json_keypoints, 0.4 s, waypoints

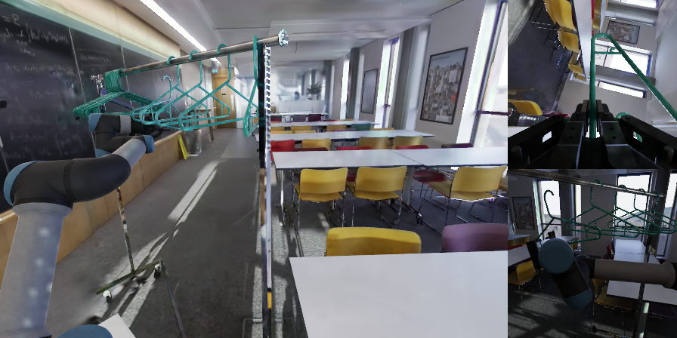R 473 650 594, 98 -15 -15, 18 18 97, 9. Camera 37 -504 723, 61 74 -28, 77 -64 -3
{"arm": {"points": [356.2, 668.2, 612.0, 470.8, 647.3, 579.9, 475.9, 652.5, 607.5]}}

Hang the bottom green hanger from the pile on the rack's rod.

{"arm": {"points": [353.9, 673.2, 639.6, 470.0, 654.2, 613.9, 473.0, 656.5, 634.0]}}
